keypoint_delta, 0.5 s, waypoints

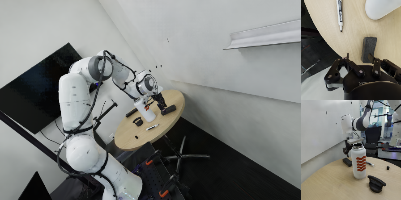R -209 536 980, -2 100 0, 13 1 99, 75. Camera 598, -24 37 90, 84 55 0

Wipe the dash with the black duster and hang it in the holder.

R504514507505501505505499496
